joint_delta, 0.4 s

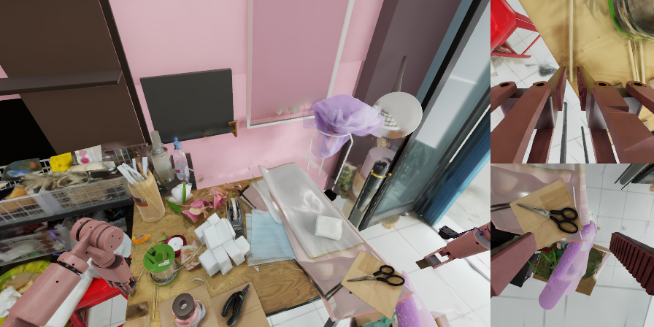R joints -102 63 144 -118 54 118 -30, 400 -524 191, 23 10 -97, 40 -92 0, 81. L joints -94 -104 95 -94 4 97 -8, 388 379 18, -1 -2 -100, -19 -98 2, 14. Torso joints 275. Base. Camera 57 0 823, 78 0 -63, 0 -100 0

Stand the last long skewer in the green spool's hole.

R500500500500500500500501 L500503500498499498507501 B500500500
